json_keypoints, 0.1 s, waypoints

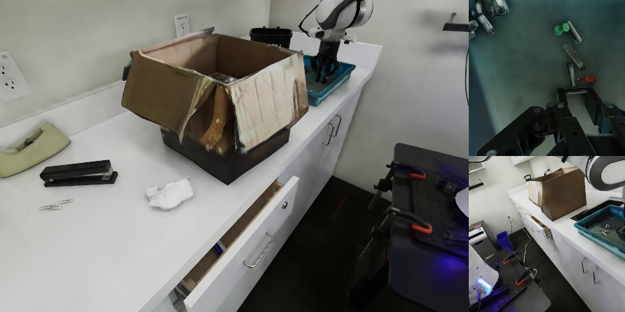R 523 -443 16, 1 1 -100, -94 35 0, 27. Camera 398 623 439, 35 -68 -64, -89 -45 -1
{"arm": {"points": [522.0, -444.6, 135.9, 544.9, -451.3, 16.0, 501.2, -435.2, 15.8]}}

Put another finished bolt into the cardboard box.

{"arm": {"points": [523.1, -443.5, 155.9, 532.4, -446.8, 35.9, 513.7, -439.6, 35.9]}}
